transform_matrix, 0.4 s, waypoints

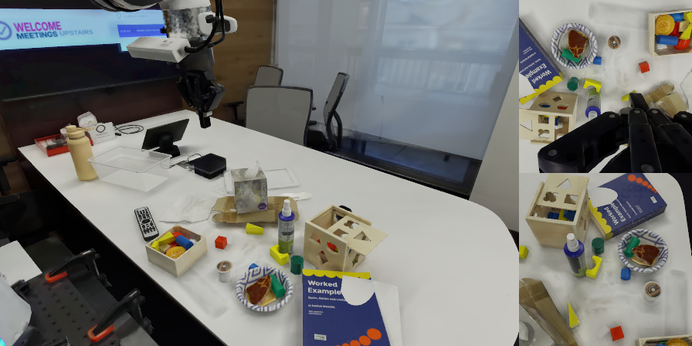R 455 -86 479, 8 0 -100, 0 100 0, 0. Camera 39 -579 669, 69 57 -44, 63 -77 -1
matrix: -0.996 -0.002 0.084 0.455 -0.001 1.000 0.005 -0.086 -0.084 0.005 -0.996 0.479; gripper: 0.000

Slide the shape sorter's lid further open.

matrix: -0.993 0.039 0.111 0.576 0.036 0.999 -0.028 -0.155 -0.112 -0.024 -0.993 0.387
